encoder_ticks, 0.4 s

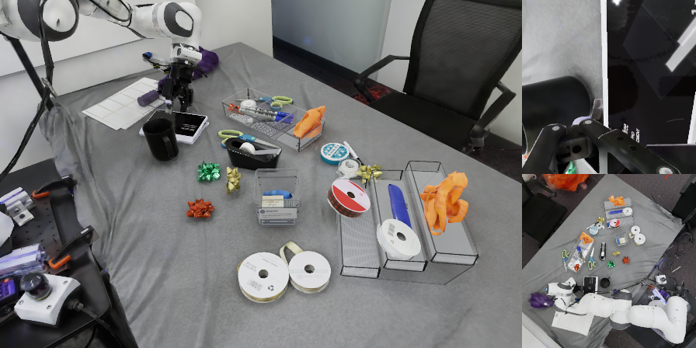R joints 29 70 -6 -50 -4 80 76, 551 221 40, -52 -41 -75, 60 45 -66, 84. Camera 274 -721 606, 39 63 -67, 82 -57 -5
2377,2849,1976,1475,2008,2962,2916,84

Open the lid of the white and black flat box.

2377,2816,1976,1459,2000,2903,2908,84
